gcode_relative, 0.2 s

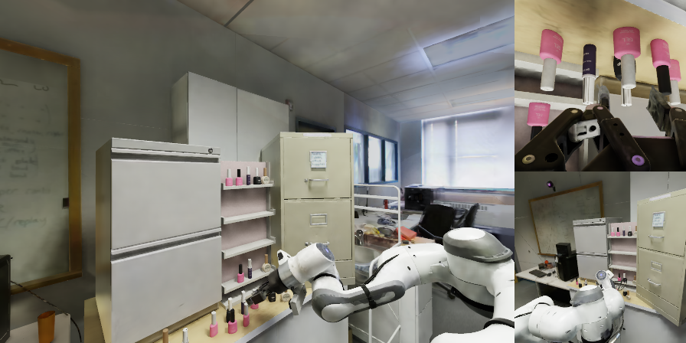R 661 -22 96, 70 35 -62, -43 90 2, 46. Camera 35 452 573, 77 -63 1, -63 -77 -1

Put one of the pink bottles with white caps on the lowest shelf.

G91 G1 X0.4 Y-0.7 Z-1.2 A-0.1 B0.0 C0.2 S45.9
